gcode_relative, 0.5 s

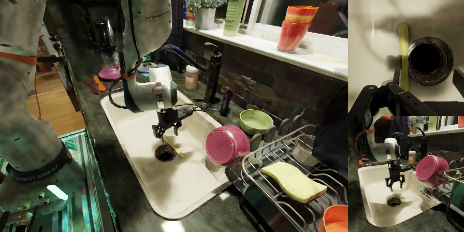R 423 81 -125, 4 -13 -99, -99 -12 -3, 76. Camera 180 -415 452, 37 69 -62, 88 -48 0

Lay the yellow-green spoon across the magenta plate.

G91 G1 X2.7 Y-3.8 Z-2.3 A0.0 B0.1 C0.5 S76.0
